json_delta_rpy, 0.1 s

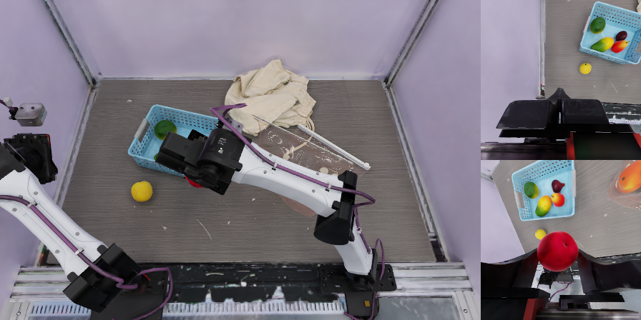R 206 105 248, 62 10 -78, -33 -87 -37, 78. L 190 434 301, 68 6 -73, 3 -100 -6, 0. Camera -181 16 943, 52 -1 -86, -1 -100 0

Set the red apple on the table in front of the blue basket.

{"right": {"position": {"x": -1.0, "y": 4.3, "z": -11.4}, "rotation": {"roll": 0.0, "pitch": 1.2, "yaw": -0.4}, "grip": 0.66}}
